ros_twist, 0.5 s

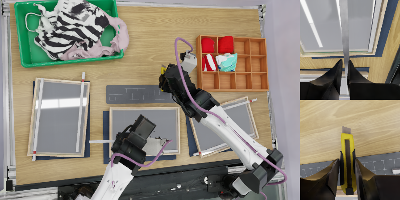R 441 -8 80, 63 6 -78, -17 -96 -20, 28. L 205 159 91, -2 -17 -99, -100 1 2, 9. Camera 304 199 864, 7 -18 -98, -2 -98 18

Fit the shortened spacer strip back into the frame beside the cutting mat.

right_twist: {linear: {x: 0.080, y: 0.077, z: -0.093}, angular: {x: -0.29, y: -0.33, z: 0.14}}
right_gripper: {position: 0.000}
left_twist: {linear: {x: 0.003, y: -0.001, z: 0.000}, angular: {x: 0.00, y: 0.00, z: 0.00}}
left_gripper: {position: 0.000}
